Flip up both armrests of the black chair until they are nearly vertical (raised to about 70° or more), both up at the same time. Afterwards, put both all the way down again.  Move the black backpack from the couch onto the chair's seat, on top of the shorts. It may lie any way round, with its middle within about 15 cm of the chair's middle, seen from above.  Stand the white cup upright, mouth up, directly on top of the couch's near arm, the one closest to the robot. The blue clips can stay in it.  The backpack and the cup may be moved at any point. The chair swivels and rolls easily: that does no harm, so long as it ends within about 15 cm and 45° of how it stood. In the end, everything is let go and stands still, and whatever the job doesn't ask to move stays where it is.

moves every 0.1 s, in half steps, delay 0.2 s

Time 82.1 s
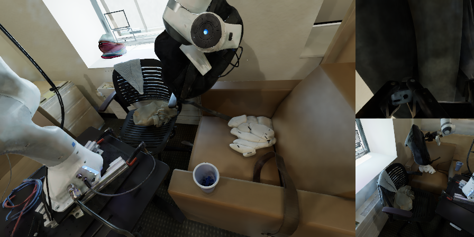C544 R530559424521540589448428545051e422469336

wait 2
R468498502500496500490
R438496505498494500490
R408494505498490502490
R408492503498492502490
R396486500498492502490
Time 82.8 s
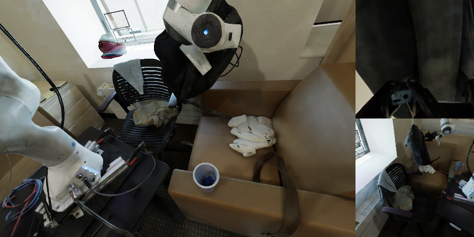C544 R527560425519540589447428544051e421468336

R388482496496492500490
R378480493496490500490
R394482492498492500490
R390482492498492502490
R388484492498492502490
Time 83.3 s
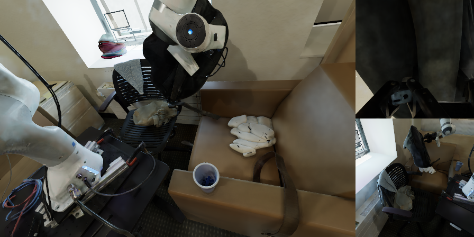C544 R512559427514542590445428542051e414464335

R380484491498492502490
R398484490498494500490
R394484490498494500490
R392482492498494500490
R384482492498492500490
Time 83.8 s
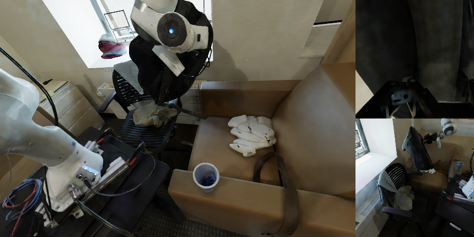C544 R497558428508543590444427540051e405460333

R400482490
R398482490500494500490
R394482490500494502490
R386482492500494502490
R404482491
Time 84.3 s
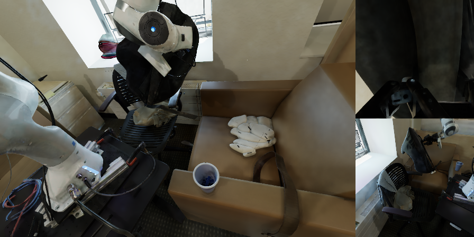C544 R482557429503545589442428538051e395457330

R400484492500496502490
R398486492500496502490
R390488492498494504490
R408488491
R406494493500496504490
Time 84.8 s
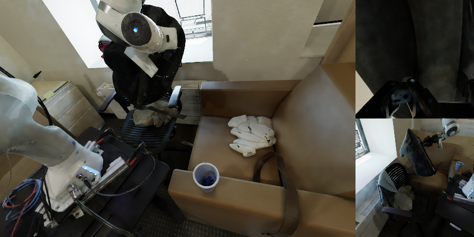C544 R466557431497546589440428535051e386456328

R404502495500496504490
R396510498498494504490
R414508495498496504490
R416516497498494504490
R420526500498494502490
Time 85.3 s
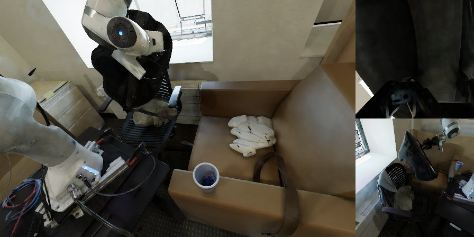C544 R450559433491547588439427533051e380455326

R416536501498492502490
R432530500498494502490
R436542502498492502490
R442552507498492500490
R439566511498490500490
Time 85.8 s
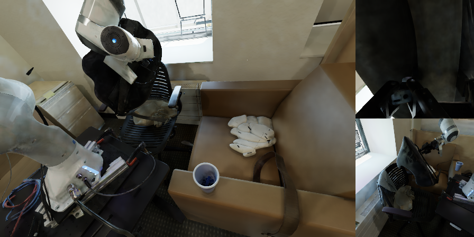C544 R437564435484548586439426530051e378455326

R449560509498492502490
R455570510498494502490
R459576510498494502490
R459584512498494500490
R467568510498494500490
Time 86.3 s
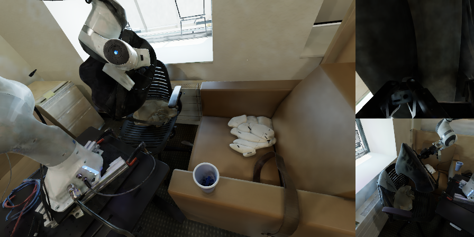C544 R428575437478549585439426527051e383456331

R475574513
R483580513498496500490
R485590515
R489604511
R491612512
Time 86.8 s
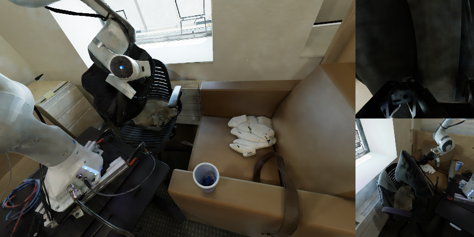C544 R423587439475548584438425525051e394459338

R495612510
R498614508
R502614504
R502612502
R500614502
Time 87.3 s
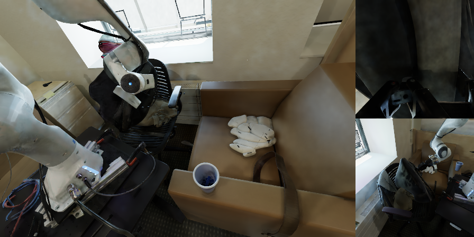C544 R422605441475548584438425524051e410467348

R496614504
R490610503
R488608507
R485608509
R487594509
